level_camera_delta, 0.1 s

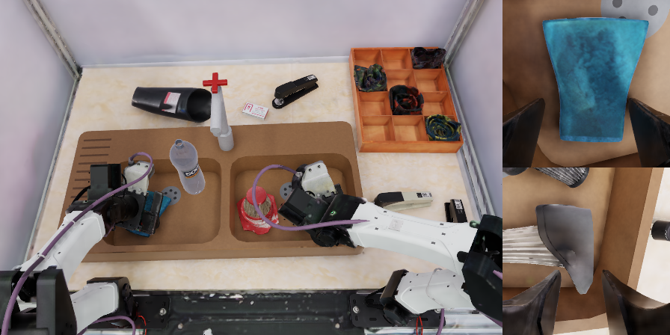R 147 881 360, 17 76 63, 92 -35 18, 42. L -323 936 394, 14 86 48, 95 1 -30, 83. Camera 964, -4 87 49, 100 5 0

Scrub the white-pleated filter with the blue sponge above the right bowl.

R499499501501500501501 L503501497499500499501
